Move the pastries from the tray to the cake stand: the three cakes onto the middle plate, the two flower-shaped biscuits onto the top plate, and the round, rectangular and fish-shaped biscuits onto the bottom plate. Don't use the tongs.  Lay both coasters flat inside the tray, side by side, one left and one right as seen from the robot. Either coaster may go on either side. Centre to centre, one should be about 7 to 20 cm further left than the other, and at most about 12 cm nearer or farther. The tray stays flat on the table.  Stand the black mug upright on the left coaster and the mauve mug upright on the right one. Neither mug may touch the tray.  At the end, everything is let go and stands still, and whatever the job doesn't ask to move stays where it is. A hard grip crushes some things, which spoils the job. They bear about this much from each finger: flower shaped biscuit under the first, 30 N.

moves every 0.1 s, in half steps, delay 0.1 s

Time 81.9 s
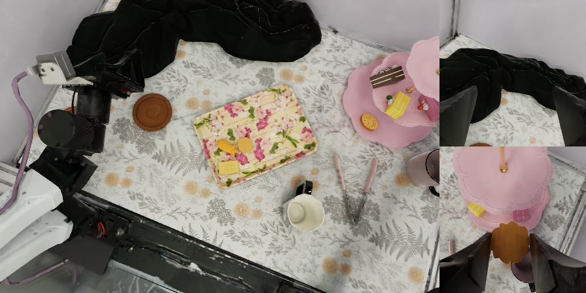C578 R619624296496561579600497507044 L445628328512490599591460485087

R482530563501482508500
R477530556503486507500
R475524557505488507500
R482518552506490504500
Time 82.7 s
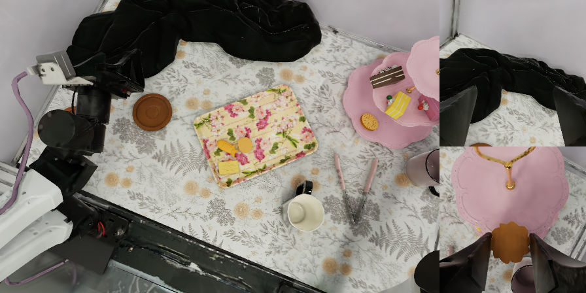C578 R618631306488564576599501514044 L445628328512490599591460485087

R498518538509496501500
R497524536507496501500
R496524534508496503500
R497518531508496503500
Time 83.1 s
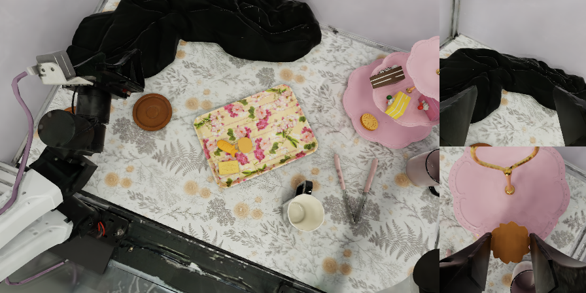C578 R618633307489563577599500514044 L445628328512490599591460485087

R496514527508496503500
R495508526507496501500
R494508524507496501500
R494508524507496501500
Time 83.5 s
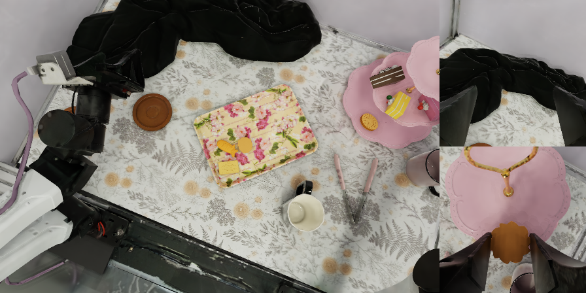C578 R618634308489563577599500514044 L445628328512490599591460485087

R494508524506496504500
R493504520505496502500
R495500515505496502500
R496500510505496502500
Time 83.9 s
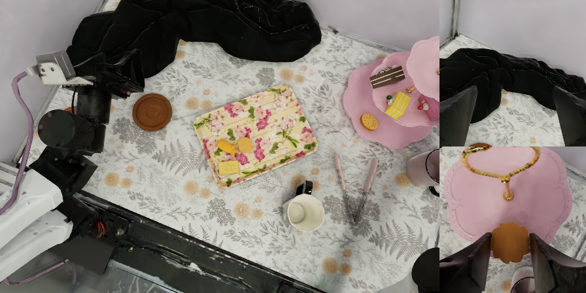C578 R618635310489562577599500514044 L445628328512490599591460485087

R496498506
hold
hold
R499506496
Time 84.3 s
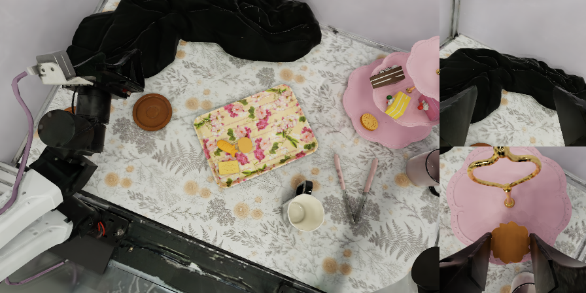C578 R617634312487560579599500516044 L445628328512490599591460485087

R500504496
R500504496
hold
hold
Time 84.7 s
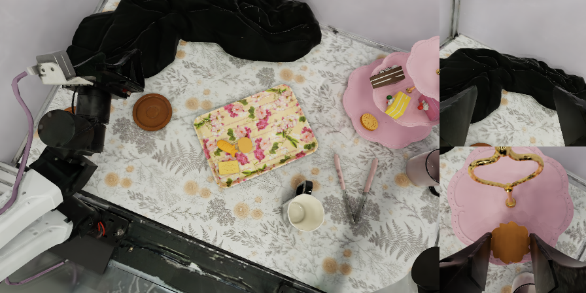C578 R617635312487560579599501516044 L445628328512490599591460485087

hold
hold
hold
R501494497500500500516
R501492497500500500516
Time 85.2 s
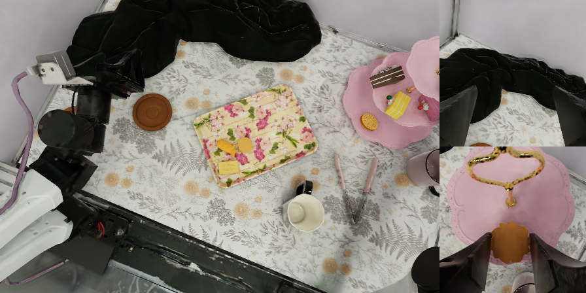C578 R617635312487560579599501516044 L445628328512490599591460485087

R505480474500500500514
R506468450
R505458431
R503446417501502497500
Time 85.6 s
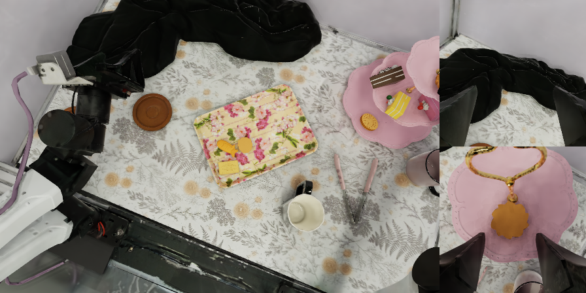C578 R617636309485561578599503516059 L445628328512490599591460485087

R486438422504506494500
R469446433503508492500
R444468456503512492500
R440482479505518491500
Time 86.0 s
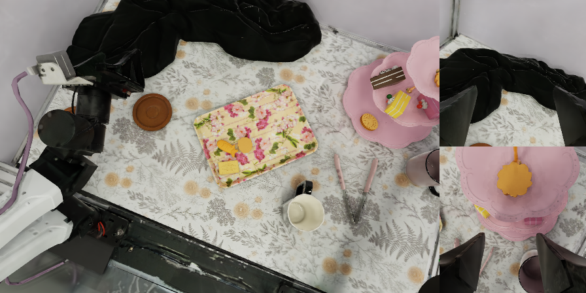C578 R615633297487563577599506513059 L445628328512490599591460485087

R431496495506526489500
R431498506508530488500
R438496507510534487500
R446490511512538487500
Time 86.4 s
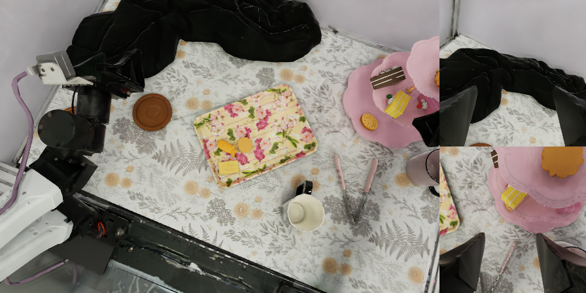C578 R601639294491566575600506506059 L445628328512490599591460485087

R450492509512540487500
R450496509510540487500
R449498507511542489500
R449498507511542489500
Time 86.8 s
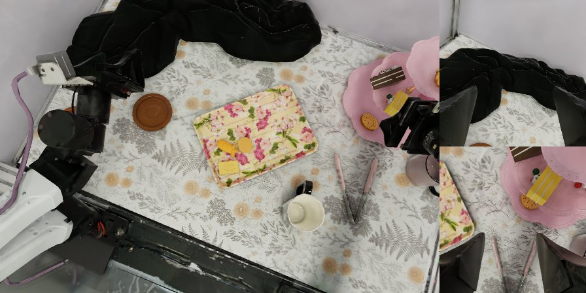C578 R588644294502567574600504494059 L445628328512490599591460485087

R448498506512544491500
R448498506512544491500
R450498505513544490500
R451500502512546491500
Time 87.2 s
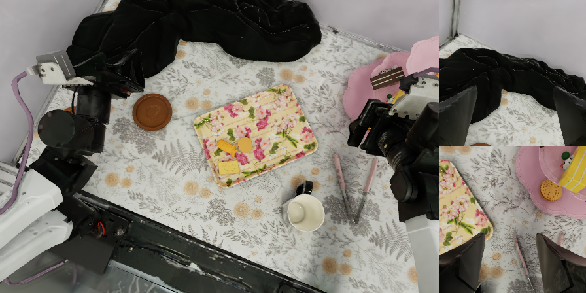C578 R574650294512568572598502482059 L445628328512490599591460485087

R451500502512546491500
R451500502512546493500
R451504500512546493500
R450512499510546494500
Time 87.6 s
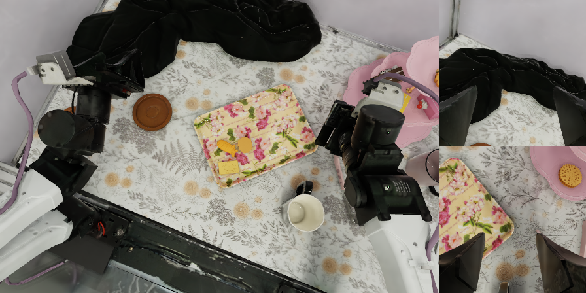C578 R562653293522568570595500469059 L445628328512490599591460485087

R450520499508548493500
R450530499506548493500
R451534496503548492500
R451526496505548491500
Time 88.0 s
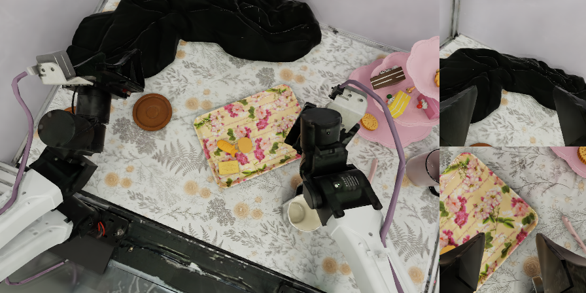C578 R549659293532568566590500456059 L445628328512490599591460485087

R449514501508546493500
R447508502510546492500
R447510497510546492500
R448514495507546491500
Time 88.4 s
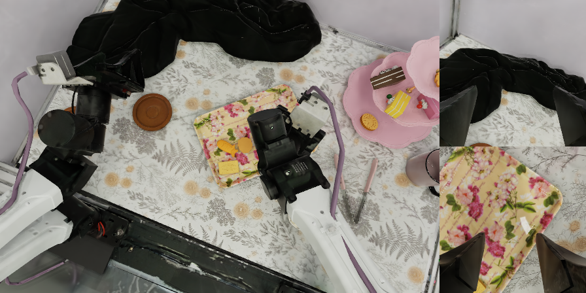C578 R536666293541569560583500444059 L445628328512490599591460485087

R449518490506544489500
R451518490504544488500
R458516487504540488500
R467510487505538485500
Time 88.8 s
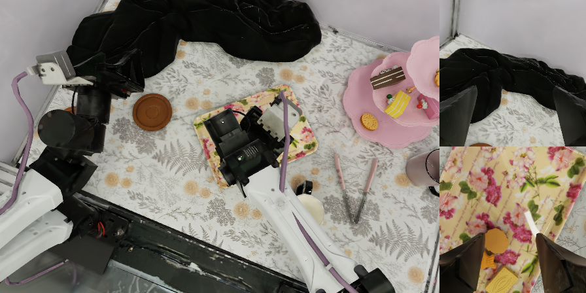C578 R522672293549570552573501431059 L445628328512490599591460485087

R481504486505532485500
R499492487504524483500
R506490489504520483500
R507486491504516483500
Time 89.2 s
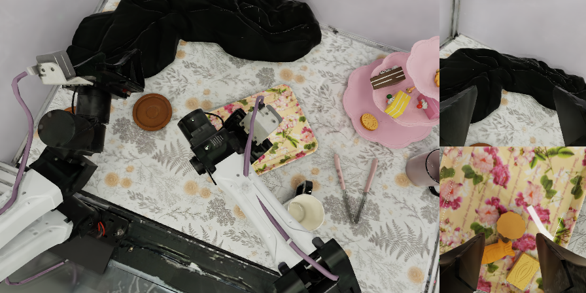C578 R514676292554571545563501423059 L445628328512490599591460485087

R503488497506514483500
R500490496503510481500
R502490495503508481500
R506488498503508481500
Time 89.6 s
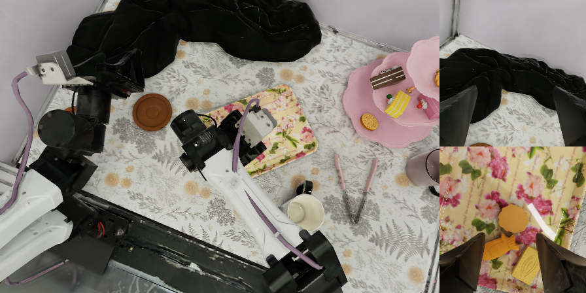C578 R512677291557571542558502419059 L445628328512490599591460485087

R507486497503508481500
R506486498503506481500
R510484498503504481500
R516482496503502481500
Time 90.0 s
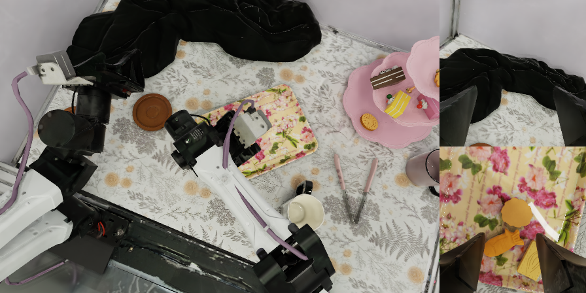C578 R509678291558571540555502417059 L445628328512490599591460485087

R521480498503500481500
R522480500503500481500
R520480503503500481500
R520480501503500481500
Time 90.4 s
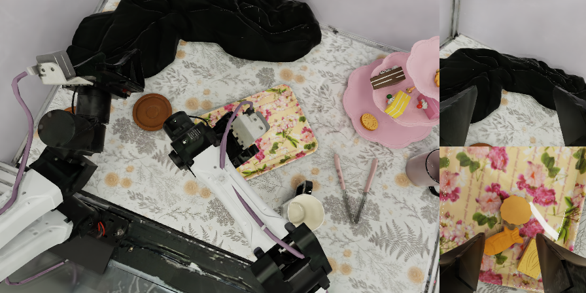C578 R509679291559571539554501416059 L445628328512490599591460485087

R518482501504498483500
R515486500503498486500
R512490502503498490500
R507494501
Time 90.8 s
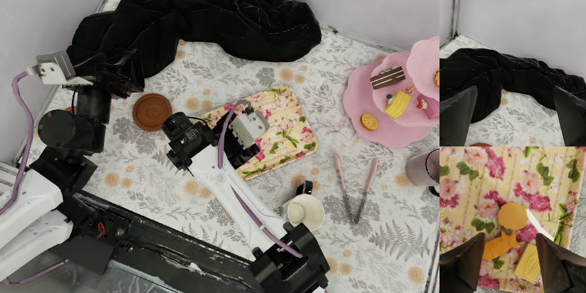C578 R511677291563566540555499416059 L445628328512490599591460485087

hold
hold
hold
hold
